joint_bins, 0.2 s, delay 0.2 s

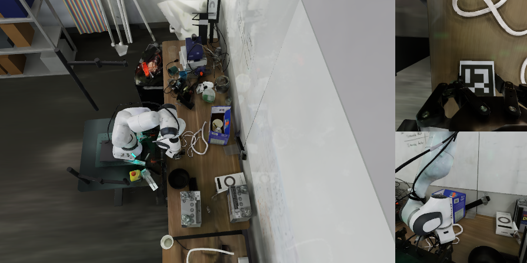R joints -5 57 8 -146 18 205 67, 315 3 10, 0 -1 -100, 100 8 0, 66. Camera 450 -806 2053, 2 45 -89, 100 -7 -1

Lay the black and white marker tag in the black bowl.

128 128 128 128 128 128 128 76
